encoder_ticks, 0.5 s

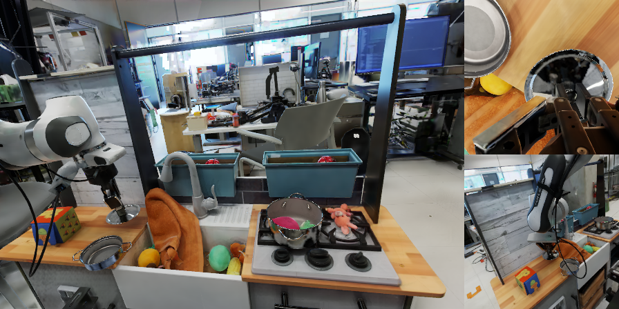R joints 19 62 -11 -84 8 151 60, 696 99 64, 8 -8 -99, 80 61 2, 18. Camera 188 -371 433, 91 19 -36, 17 -98 -10
2263,2758,1920,1088,2135,3763,2733,18

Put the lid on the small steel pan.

2286,2603,1919,773,2137,3908,2704,0
